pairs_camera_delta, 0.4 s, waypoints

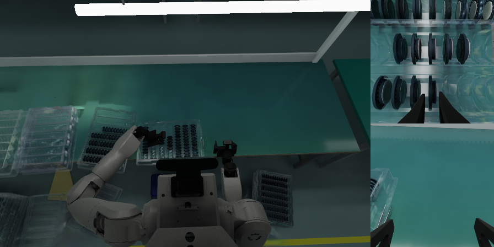R 235 114 1320, -4 -67 74, 100 -4 1, 89. L -164 124 1402, 52 35 78, 6 90 -44, 15. Camera 1361, 2 -44 -90

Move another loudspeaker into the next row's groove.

R: position x=+0 y=+2 z=+2 | L: position x=+4 y=-11 z=-19 rotation rx=-0.3 ry=-0.3 rz=-0.1 grip=+2
